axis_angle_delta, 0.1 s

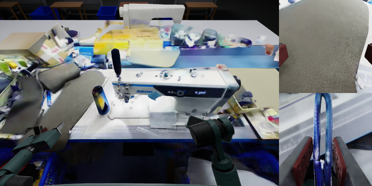R 428 -279 68, 37 -18 -91, -42 -91 0, 20. L 442 422 51, 87 1 -49, 16 -95 28, 86. Base. Camera 161 2 656, 64 0 -77, 1 -100 0

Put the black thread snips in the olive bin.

right position: 0.2 -3.5 1.1; rotation: 0.02 -0.15 0.99 1.7; gripper: 0.0
left position: 0.0 0.0 0.0; gripper: 8.5
base: 0.0 0.0 0.0
